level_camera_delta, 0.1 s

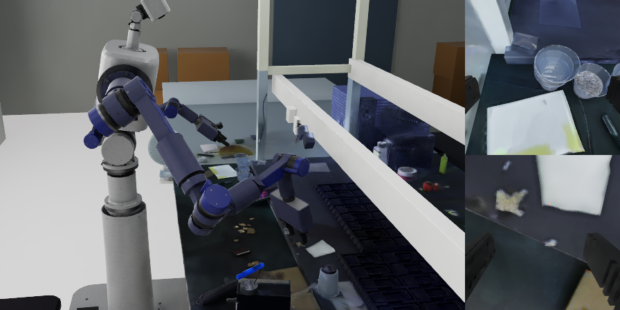R 208 811 1470, 25 96 16, 53 1 -85, 56. L -33 739 2205, 78 62 9, 13 -2 -99, 82. Camera 869, 0 34 94, 100 0 0

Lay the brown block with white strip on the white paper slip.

R501501498500500499497 L500500500500500500499
